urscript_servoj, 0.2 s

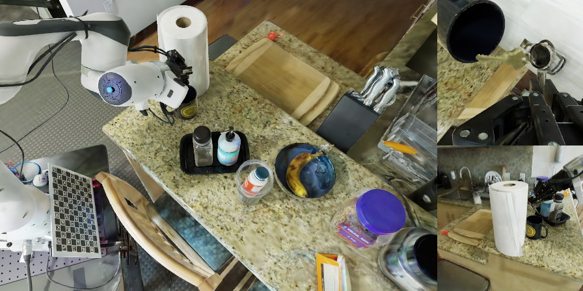R joints 34 -14 -11 -138 70 163 -27, 554 238 194, 53 58 -62, -1 73 68, 10. Camera 460 -380 887, 15 44 -89, 96 -27 2
servoj([0.5957, -0.2472, -0.1906, -2.4152, 1.2168, 2.8365, -0.4635])
rq_move(225)

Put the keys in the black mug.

servoj([0.5980, -0.2435, -0.1928, -2.4169, 1.2265, 2.8360, -0.4738])
rq_move(254)
